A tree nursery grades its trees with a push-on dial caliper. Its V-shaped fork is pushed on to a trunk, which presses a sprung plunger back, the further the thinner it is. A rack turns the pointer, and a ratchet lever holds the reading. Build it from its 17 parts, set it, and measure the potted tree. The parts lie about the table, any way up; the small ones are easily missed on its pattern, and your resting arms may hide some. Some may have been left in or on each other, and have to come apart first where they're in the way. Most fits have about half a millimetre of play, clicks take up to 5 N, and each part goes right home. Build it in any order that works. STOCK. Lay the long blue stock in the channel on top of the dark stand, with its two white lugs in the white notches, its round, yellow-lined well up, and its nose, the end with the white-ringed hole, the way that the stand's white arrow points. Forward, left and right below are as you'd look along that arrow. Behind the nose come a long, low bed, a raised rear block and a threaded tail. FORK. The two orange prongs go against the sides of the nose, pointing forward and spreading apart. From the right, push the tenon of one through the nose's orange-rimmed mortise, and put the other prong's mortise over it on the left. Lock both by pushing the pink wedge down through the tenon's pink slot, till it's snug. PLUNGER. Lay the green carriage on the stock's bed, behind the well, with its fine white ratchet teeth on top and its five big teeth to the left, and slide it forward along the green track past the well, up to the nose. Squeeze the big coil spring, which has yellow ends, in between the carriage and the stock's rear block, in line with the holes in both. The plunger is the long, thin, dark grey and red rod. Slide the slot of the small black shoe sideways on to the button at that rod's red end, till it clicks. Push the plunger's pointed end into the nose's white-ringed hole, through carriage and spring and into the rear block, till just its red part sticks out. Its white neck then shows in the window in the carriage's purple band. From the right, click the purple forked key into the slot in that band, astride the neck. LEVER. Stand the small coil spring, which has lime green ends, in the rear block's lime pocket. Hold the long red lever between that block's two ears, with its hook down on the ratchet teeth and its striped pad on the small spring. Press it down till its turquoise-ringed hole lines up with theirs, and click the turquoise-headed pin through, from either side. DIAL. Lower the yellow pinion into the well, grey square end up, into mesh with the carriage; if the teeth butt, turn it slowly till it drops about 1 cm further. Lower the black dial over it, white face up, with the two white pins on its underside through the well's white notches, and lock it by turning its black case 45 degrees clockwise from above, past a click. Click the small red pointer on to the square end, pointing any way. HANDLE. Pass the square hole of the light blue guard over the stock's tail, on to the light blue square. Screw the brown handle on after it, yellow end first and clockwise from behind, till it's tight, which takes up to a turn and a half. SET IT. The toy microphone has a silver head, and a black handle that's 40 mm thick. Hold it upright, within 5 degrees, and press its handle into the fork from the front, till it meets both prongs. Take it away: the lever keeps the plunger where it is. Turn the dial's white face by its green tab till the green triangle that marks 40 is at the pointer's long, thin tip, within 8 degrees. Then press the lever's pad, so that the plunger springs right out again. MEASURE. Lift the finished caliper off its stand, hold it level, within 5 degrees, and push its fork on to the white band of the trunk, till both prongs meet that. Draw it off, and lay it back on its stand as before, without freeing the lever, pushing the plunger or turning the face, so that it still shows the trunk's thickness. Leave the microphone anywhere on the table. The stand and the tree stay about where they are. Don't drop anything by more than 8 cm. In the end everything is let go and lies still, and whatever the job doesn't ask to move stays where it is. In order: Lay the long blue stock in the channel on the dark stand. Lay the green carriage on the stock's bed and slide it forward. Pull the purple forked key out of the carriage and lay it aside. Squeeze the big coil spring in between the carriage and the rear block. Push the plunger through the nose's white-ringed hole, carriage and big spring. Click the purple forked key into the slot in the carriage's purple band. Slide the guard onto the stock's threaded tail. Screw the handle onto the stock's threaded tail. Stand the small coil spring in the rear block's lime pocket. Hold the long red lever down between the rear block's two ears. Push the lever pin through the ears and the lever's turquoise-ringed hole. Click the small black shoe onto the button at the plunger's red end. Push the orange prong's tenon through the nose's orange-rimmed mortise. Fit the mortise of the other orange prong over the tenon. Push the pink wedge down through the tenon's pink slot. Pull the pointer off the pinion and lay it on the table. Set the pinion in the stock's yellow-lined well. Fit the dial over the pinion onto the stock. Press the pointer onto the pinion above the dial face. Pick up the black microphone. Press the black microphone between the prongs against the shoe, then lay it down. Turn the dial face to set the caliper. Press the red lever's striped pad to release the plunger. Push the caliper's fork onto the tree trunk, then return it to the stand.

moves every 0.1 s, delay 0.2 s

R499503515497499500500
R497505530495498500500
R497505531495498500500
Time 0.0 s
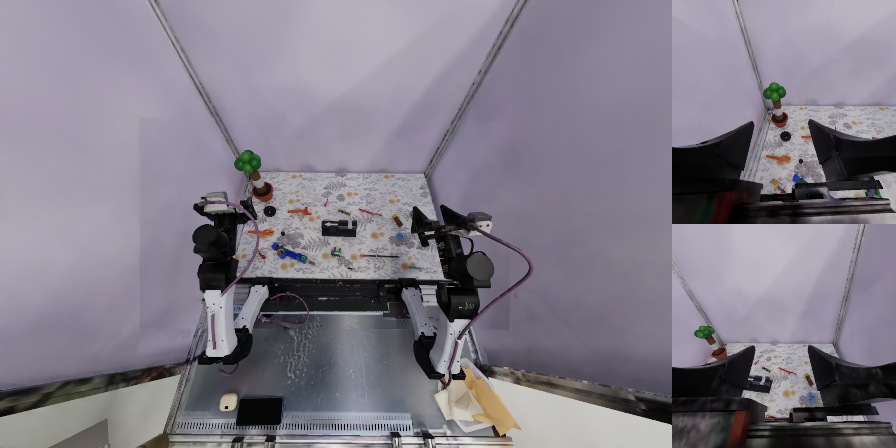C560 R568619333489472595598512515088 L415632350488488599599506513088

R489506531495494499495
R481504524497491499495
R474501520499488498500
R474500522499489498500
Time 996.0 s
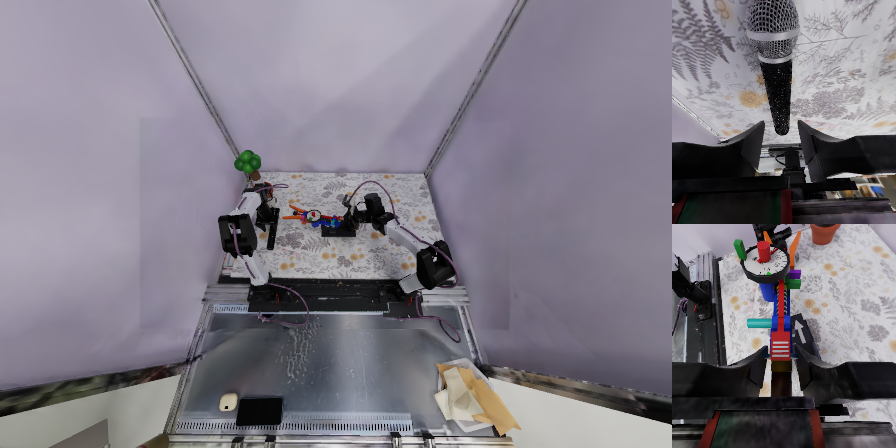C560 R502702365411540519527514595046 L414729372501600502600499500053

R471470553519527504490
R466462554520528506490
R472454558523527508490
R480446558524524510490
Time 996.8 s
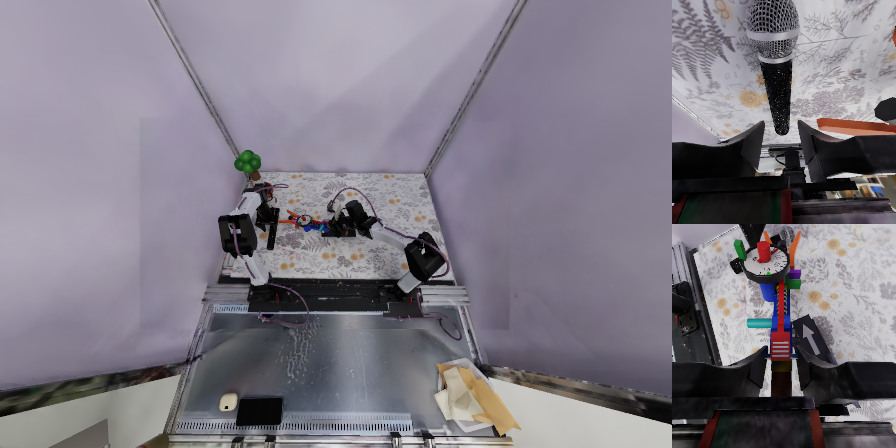C560 R490713364418551526539515591046 L414729372501600502600499500053

R495440554525519512490
R496449548523517510490
R483460542521517509490
R468466539519516509490
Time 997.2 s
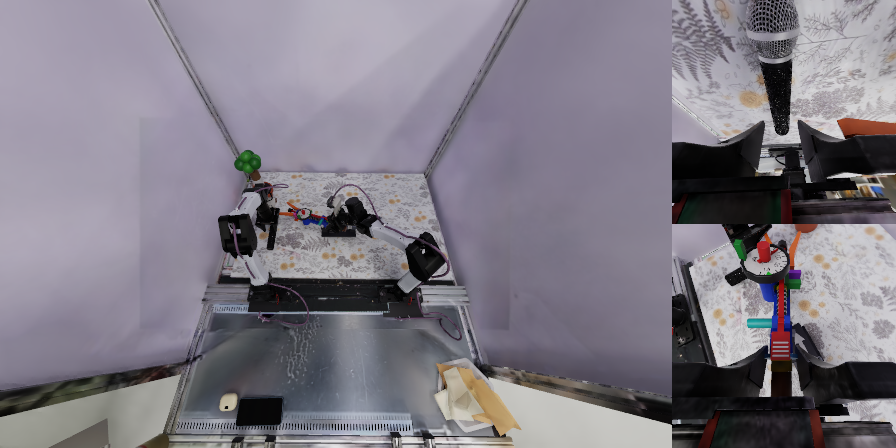C560 R489708369419548534544512589046 L414729372501600503600499500053

R468467537519515509490
R461478531516512508490
R461489526513512507490 L501500497
R468487528513512507490 L502500498
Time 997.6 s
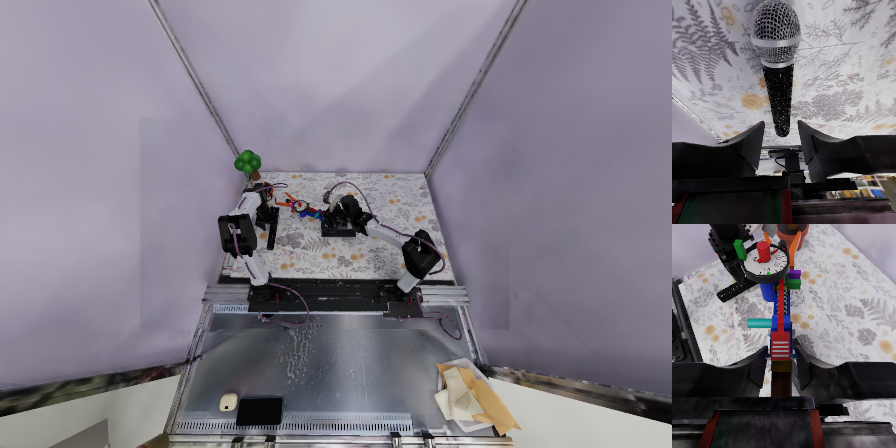C560 R483704374421544542550507586046 L413729373501600504600499501053

R471490529513513506490 L502500499
R476489530513513506490
R476489531513513506490
R480487529513513506490
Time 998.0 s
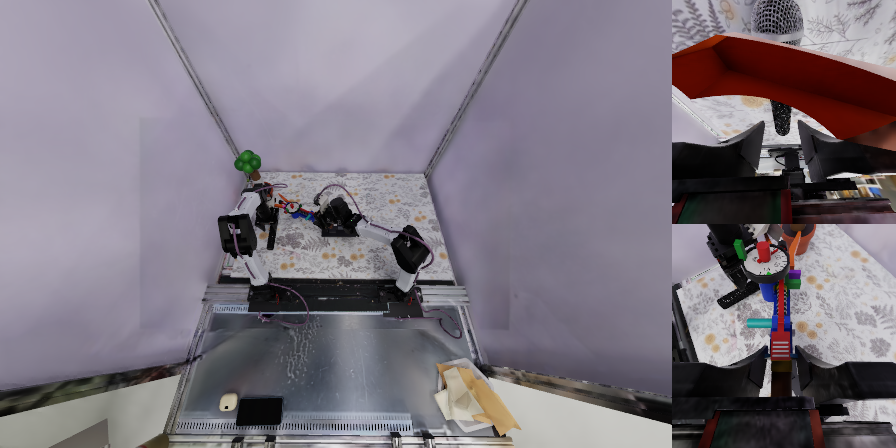C560 R474708375421544543551507586046 L413729372501600503600499502053

R483486526513512507490
R485485525512512507490
R485484525513511507490
R486483524512511506490
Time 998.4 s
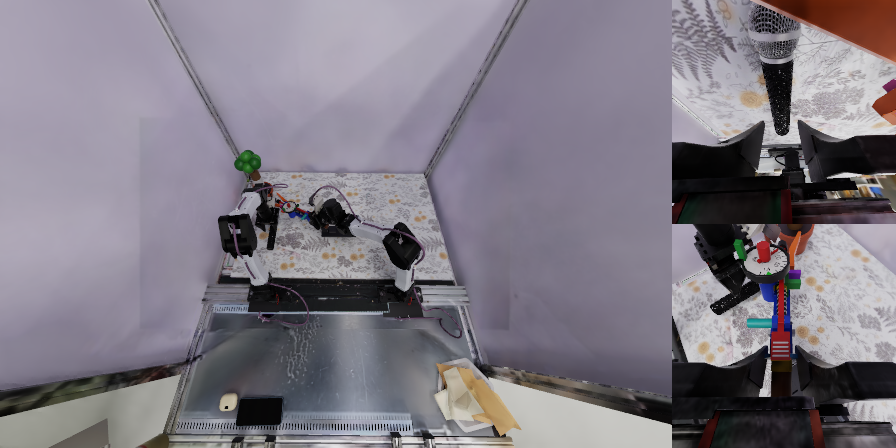C560 R468712377423544546553506584046 L414729372501600503600499501053

R487483523512510506490
R488484522512510506490
R489484522512510506490
R490485521512510506490
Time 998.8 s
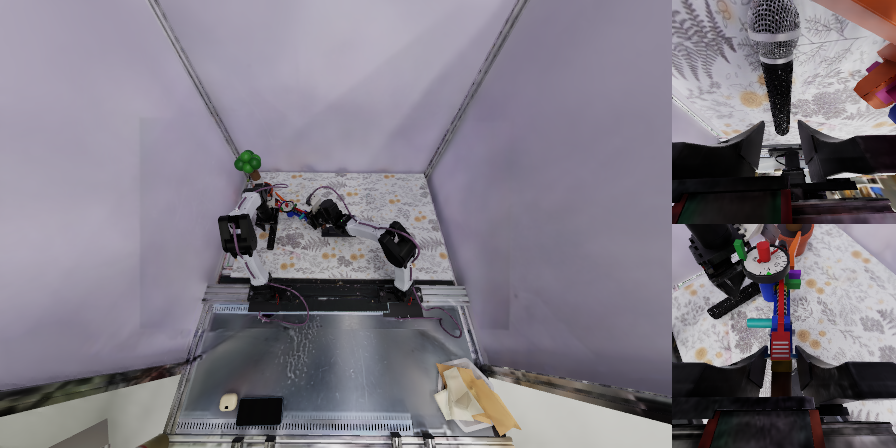C560 R465713379423544547554506584046 L414729372501600503600499501053

R492484520512510506490
R494481520512510506490
R495479520512510506490
R495478520512510506490
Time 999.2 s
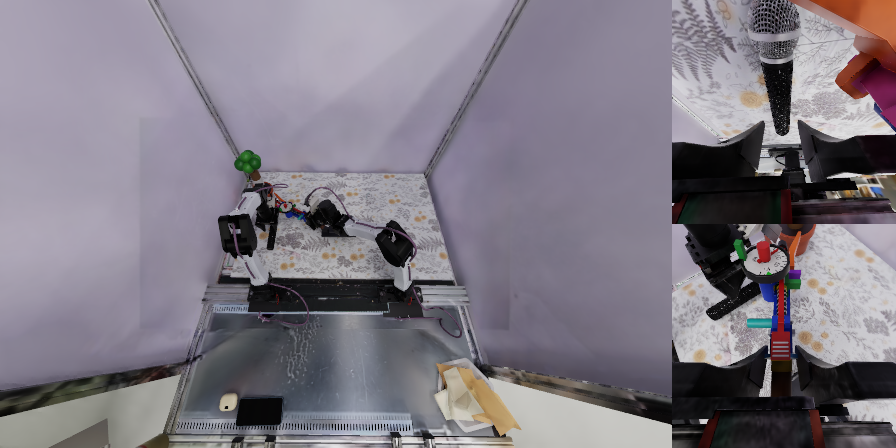C560 R464715379423544547554506584046 L414729372501600503600499501053

R495478520512510506490
R495479519512510506490
R496480519511509506490
R497481518510508506490
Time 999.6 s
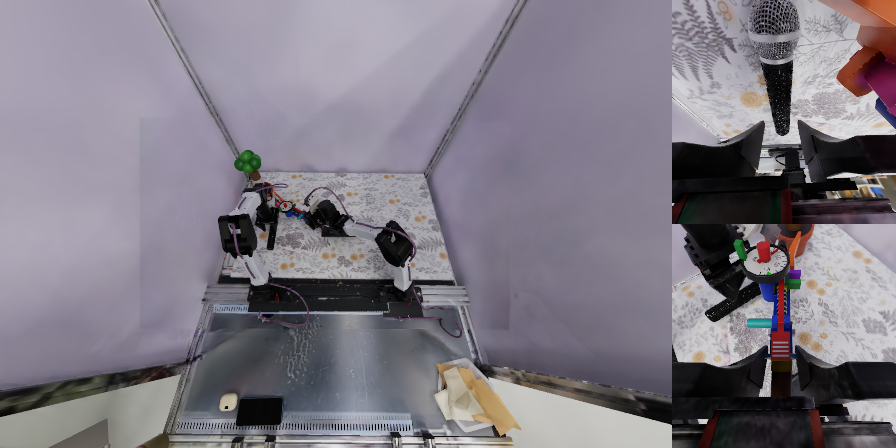C560 R463714379424543548555505583046 L414729372501600503600499501053

R499483517509507505490
R500484514507506505490
R499486511506504504490
R498486508506502504490
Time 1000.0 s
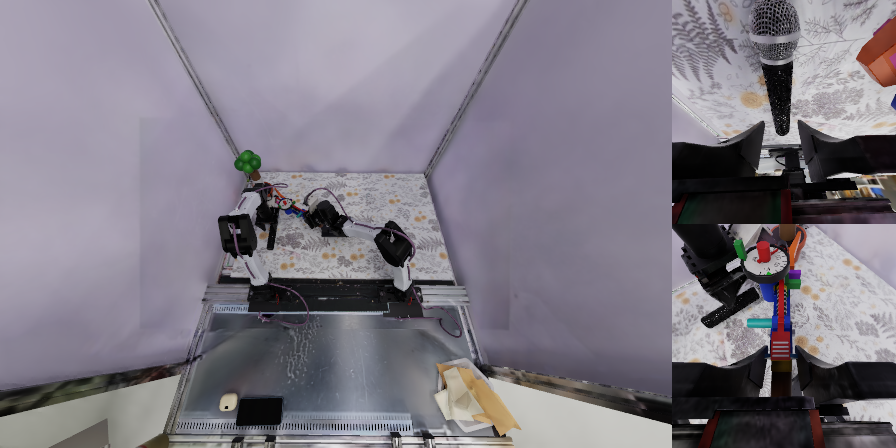C560 R463713381426540553559502581046 L414729373501600503600499501053

R496486506505501505490
R495487504505500505490
R495487504504499505490
R495487504504499505490
